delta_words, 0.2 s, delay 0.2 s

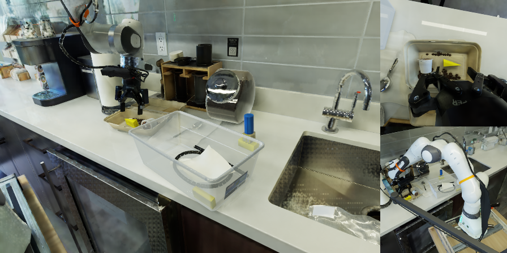R -257 364 861, -13 96 -24, -89 -1 45, 86. Camera 419, -3 45 89, 100 6 0

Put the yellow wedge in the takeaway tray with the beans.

R right 4 up 102 near 54 tipnear 1 open 2
